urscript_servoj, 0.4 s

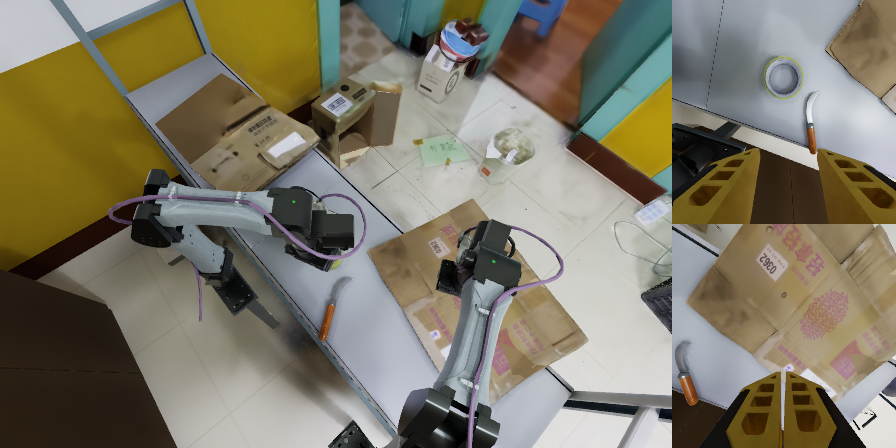R joints 23 118 114 -75 1 -8, 403 -134 174, 18 6 -98, 50 -86 4, 0. L joints -44 85 79 -80 -6 -67, 202 129 191, 12 2 -99, 39 -92 3, 52. Camera 63 -106 914, 29 33 -90, 75 -66 0
servoj([0.3955, 2.0519, 1.9812, -1.3058, 0.0137, -0.1355]) # right
rq_move(255) # right
servoj([-0.7670, 1.4888, 1.3825, -1.3928, -0.1002, -1.1651]) # left
rq_move(112) # left

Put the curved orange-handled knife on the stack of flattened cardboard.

servoj([0.4523, 2.2999, 2.2623, -1.4287, 0.0017, -0.1949]) # right
servoj([-0.8738, 1.6018, 1.3762, -1.3439, -0.0252, -1.4092]) # left
